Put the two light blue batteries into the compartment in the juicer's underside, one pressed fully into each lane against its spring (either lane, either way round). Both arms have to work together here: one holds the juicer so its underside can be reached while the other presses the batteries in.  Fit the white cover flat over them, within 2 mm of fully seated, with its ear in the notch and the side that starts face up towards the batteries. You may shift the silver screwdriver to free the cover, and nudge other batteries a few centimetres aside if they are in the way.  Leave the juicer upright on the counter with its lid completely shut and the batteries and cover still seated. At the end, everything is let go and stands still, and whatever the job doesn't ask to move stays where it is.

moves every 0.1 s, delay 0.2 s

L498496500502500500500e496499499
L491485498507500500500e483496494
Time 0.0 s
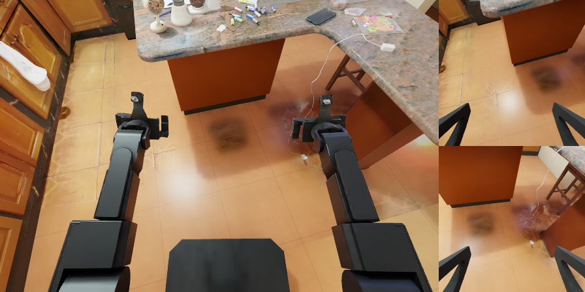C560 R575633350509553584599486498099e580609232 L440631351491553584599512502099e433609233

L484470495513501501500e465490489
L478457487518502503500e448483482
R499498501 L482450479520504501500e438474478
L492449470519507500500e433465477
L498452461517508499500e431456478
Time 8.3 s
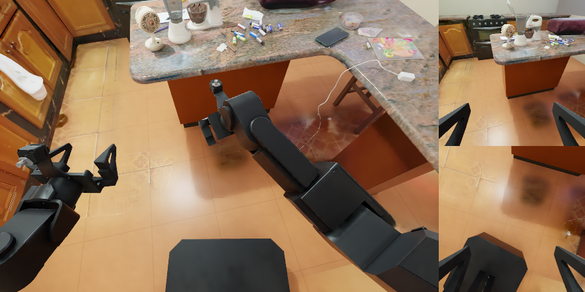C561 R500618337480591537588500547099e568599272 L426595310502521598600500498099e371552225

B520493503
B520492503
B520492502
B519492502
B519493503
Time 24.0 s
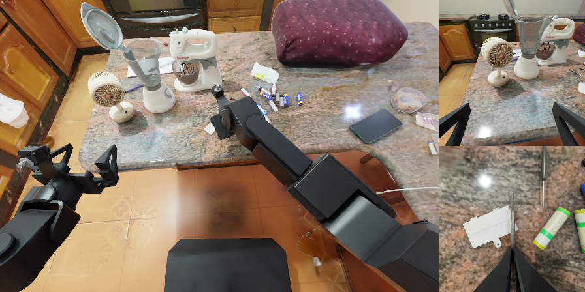C561 R503628338481591537589500545004e570594268 L428593304504521598600499496099e371550220

R497501499
R497501499
R497501499
R498492499
R498483499
R503479499
R508476500503499502497
R519479499504500502497
R525483498504500503497e532494497
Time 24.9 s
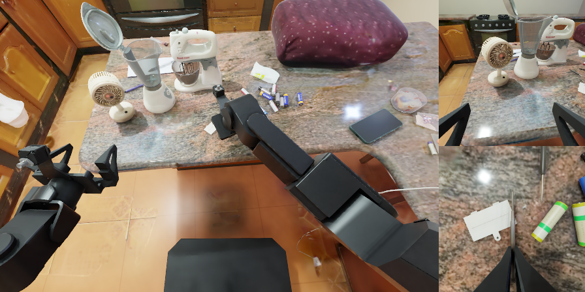C561 R505626336483593534589500545004e571594268 L428593304504521598600499496099e371550220

R530488496503500503497e536494495
R533491495503499500497
R518495494502499502497
R509501494503499503497
R503509493501499503497
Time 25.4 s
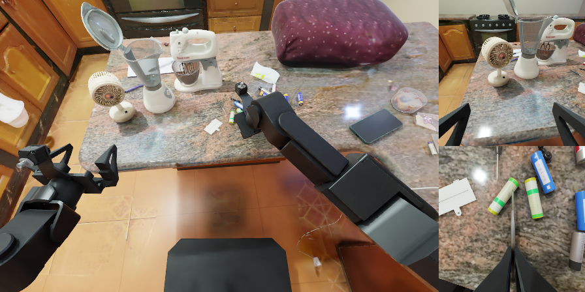C561 R520623335484592535589498545004e585591267 L428593304504521598600499496099e371550220

R500512494e507501496
R497508498e504499501
R500508498
R499502500
R499502499
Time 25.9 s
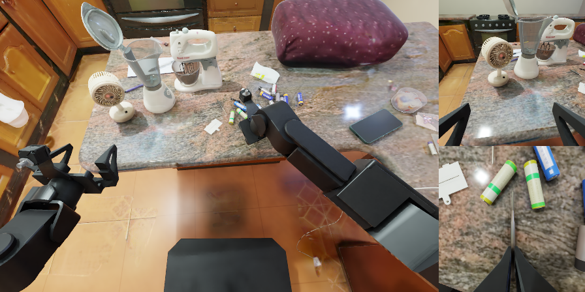C561 R522628333481592536589500546004e589591264 L428593304504521598600499496099e371550220

R499502499
R499502499
R499502499
hold
R499501500500500500514
R499501500500500500512
R500501500500500500509
R501501501
R502501501
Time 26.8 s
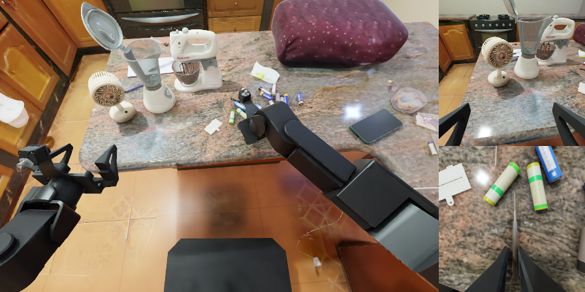C561 R521628333480591536588500547013e589591264 L428593304504521598600499496099e371550220

R501501501
R502501501
R501501501
R501494501
R501486501
R491480505500504500500
R480473510502506501500
R452474519503510501500e455497532
R431480524501515501500e431495539
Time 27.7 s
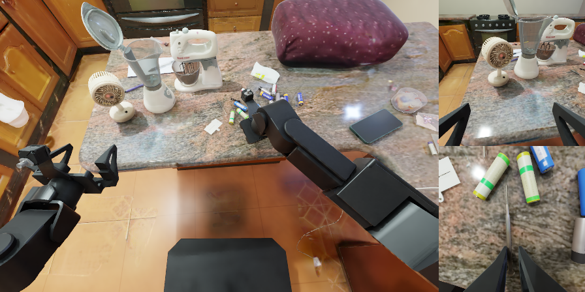C561 R523627332485593533591500542013e589590265 L428593304504521598600499496099e371550220

R430490522499513500500
R441497518499512500500
R468508511499508499500
R485514507499503499500e484493510
R496508504e498495508
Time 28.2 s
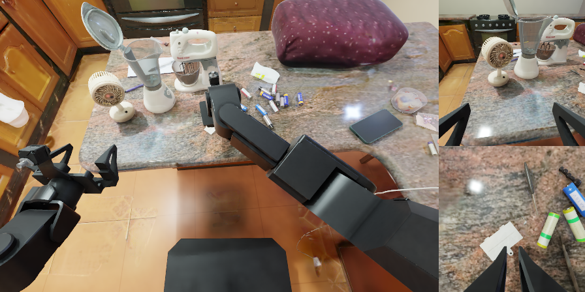C561 R498621341493593536598500519013e561588278 L428593304504521598600499496099e371550220

R500498505
R501492507
R501492507
R500492506
R500492506
R500494504
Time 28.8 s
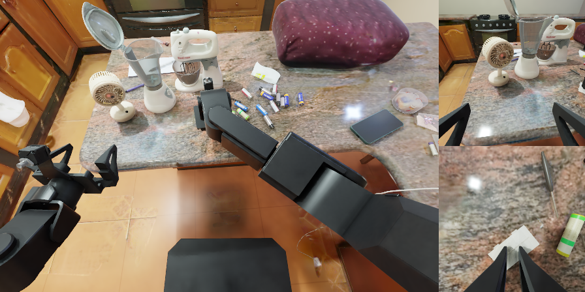C561 R494626341495594533599499517013e556587280 L428593304504521598600499496099e371550220

R500496503
R499498502
R499498501
R499498501
hold
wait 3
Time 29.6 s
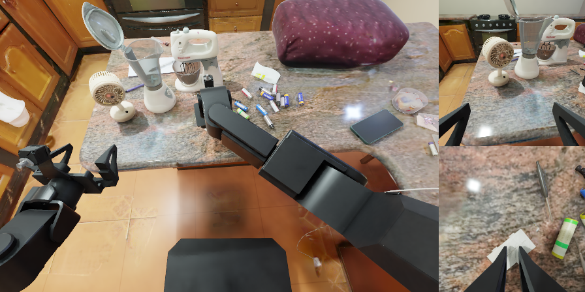C561 R495625343496594535599498517013e556586281 L428593304504521598600499496099e371550220

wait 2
R501505500501501502500
R503510501501502503500
R503514497
R502517493497501501500e504501500
R502520491496500500500e505500501
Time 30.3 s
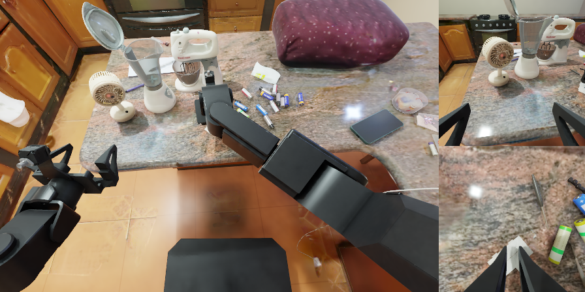C561 R495623345494592539599500515013e557586281 L428593304504521598600499496099e371550220

R504517493498499497500
R502513495
R501512495497500498500
R501512489497495498500
R501512483498491498500
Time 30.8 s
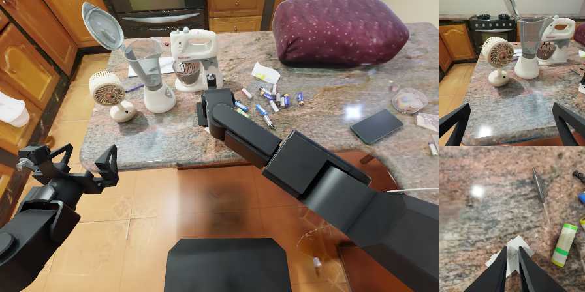C561 R495625345492592539599502515013e559586281 L428593304504521598600499496099e371550220

R503511479498489499500
R500509477498489500500e520502497
R498512473497489500500e518502497
R498511475498488499500
R499507477499489500500
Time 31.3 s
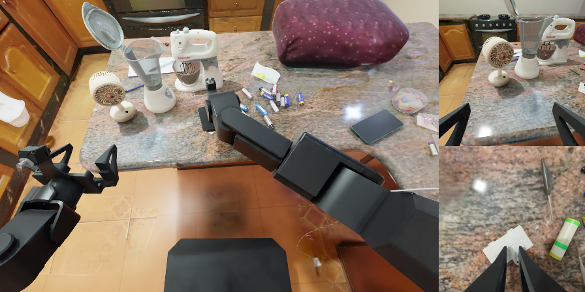C561 R496626340489592537596501528013e564586281 L428593304504521598600499496099e371550220

R499509475498488500500
R499512472497488500500
R500513473497489500500
R499512473497489500500e515500497
R499512473497489500500e515499498
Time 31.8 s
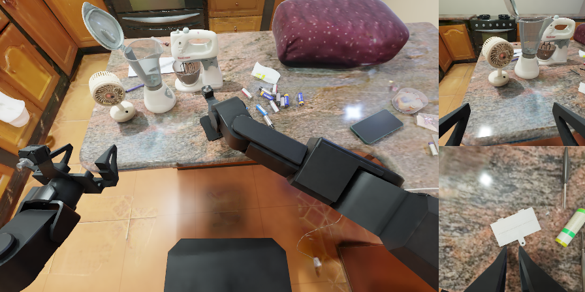C561 R496625334482592535589500546013e572585280 L428593304504521598600499496099e371550220

R500509475498488499500
R500506478499489500500
R499506477499488500500
R500508476498488500500
R500508477498489500500
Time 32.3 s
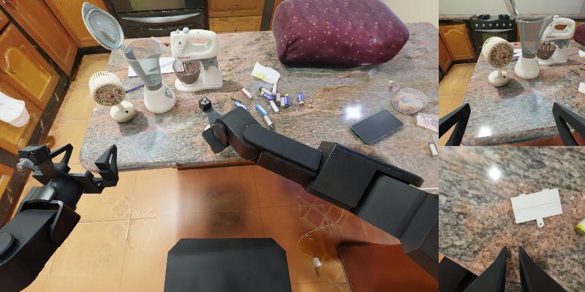C561 R497626325476592531579500562013e579584279 L428593304504521598600499496099e371550220

R500508477498489499500
R499508477498490500500e510495502
R500508478497491500500e510495502
R502506487499493498500
R500505493
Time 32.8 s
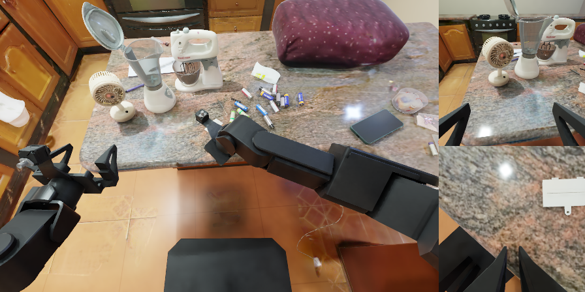C561 R496627317470592526567501575014e584583279 L428593304504521598600499496099e371550220

R499504494
R499504494
R499504494
R500504496
R500504497
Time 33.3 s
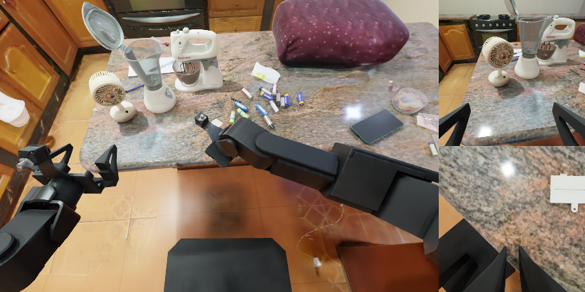C561 R497628316470592525564500577014e585582279 L428593304504521598600499496099e371550220

R500504497
R501504497
R500504497
R500504497
R500497498
R500489499
R499482509500503501500
R498476521502505502500
R496481532502513501500
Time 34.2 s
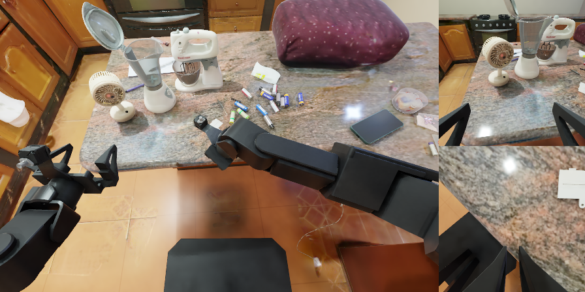C561 R497627313471593522563501578014e584581280 L428593304504521598600499496099e372550220

R495487538502521501500e480496514
R490493539502524501500e471499514
R493497540502525499500
R495500538501526499500
R495500538501526500500
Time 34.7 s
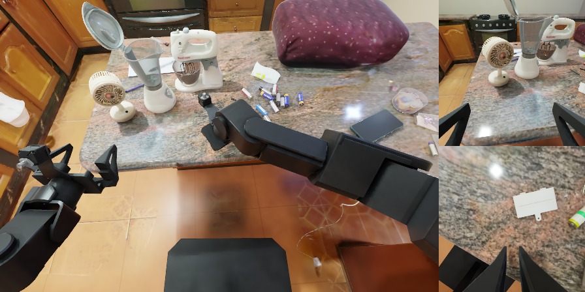C561 R497622326479593530583501556014e578579285 L428593304504521598600499496099e371550220

R497498537501523500500
R497498533501520499500e472490514
R499503525501514499500e480492511
R499507518501507499500
R499514507500504500500
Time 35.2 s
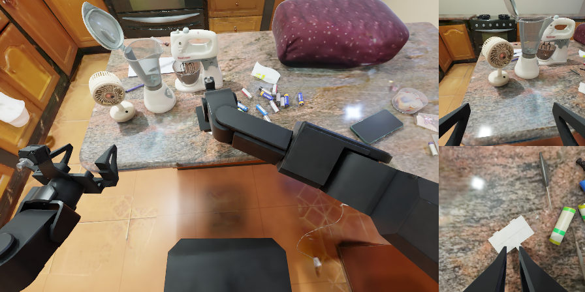C561 R495622340493593535598500521014e565579288 L428593304504521598600499496099e371550220

R498517503499503500500
R498515499
R498514497498502501500
R498512498498502501500e497503498
R499511499498502501500e497502499
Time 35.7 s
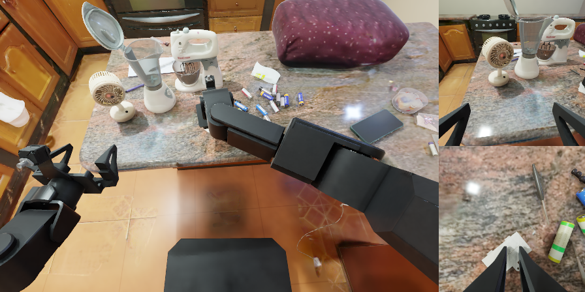C561 R496626343496593538598497518014e562578290 L428593304504521598600499496099e371550220

R500507501
R501508500
R501507500
R501507500
R501507500
R501507500
R501507500
R501507500
R501507500
R501507494499498500500
R502507489499494500500
R501506484499492500500
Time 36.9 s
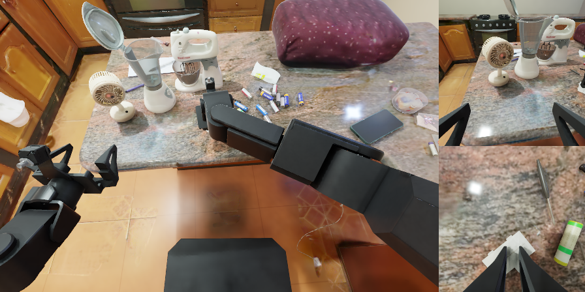C561 R495627343494593537599500517014e561578289 L428593303504521598600499496099e371550220

R503506482498491500500
R502507480498491501500
R501507480498491501500
R501507479498491501500
R501507479498491500500
